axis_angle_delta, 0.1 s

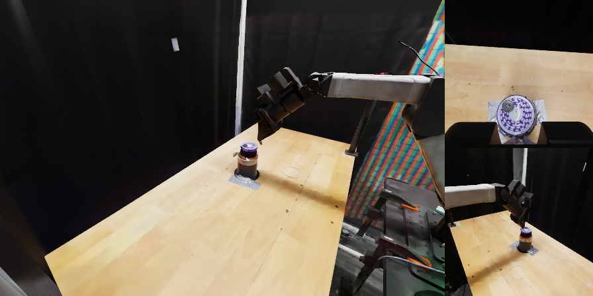R 552 97 175, 68 11 -72, 16 -99 0, 10. Camera 274 648 467, 56 -67 -49, -76 -65 1

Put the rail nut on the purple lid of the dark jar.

position: 1.9 -0.4 0.1; rotation: 0.26 -0.51 0.82 1.5; gripper: 0.0
